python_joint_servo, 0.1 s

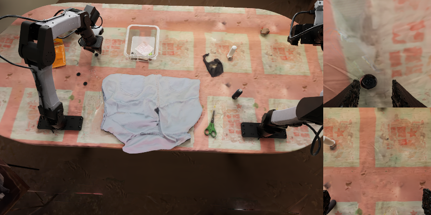R joints -14 77 99 -84 -6 -12, 275 -514 306, 47 -1 -88, -1 -100 1, 94. L joints -17 119 89 -56 1 -10, 384 349 28, 4 -3 -100, -13 -99 3, 35. Camera -266 -6 962, 35 1 -94, 4 -100 0
right.servo_j([-0.240, 1.346, 1.728, -1.470, -0.098, -0.214])
right.gripper.move(0.094)
left.servo_j([-0.289, 2.085, 1.547, -0.982, 0.017, -0.171])
left.gripper.move(0.035)

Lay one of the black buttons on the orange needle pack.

left.servo_j([-0.285, 2.100, 1.547, -1.031, 0.013, -0.185])
left.gripper.move(0.036)
